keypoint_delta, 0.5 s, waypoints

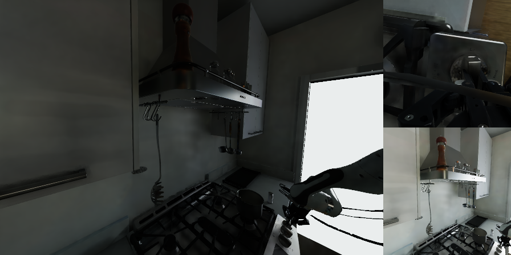R 610 638 685, -20 95 24, 77 30 -56, 13. Camera 677, 0 9 100, 100 -2 0

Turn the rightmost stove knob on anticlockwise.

R507500496465484517507505502
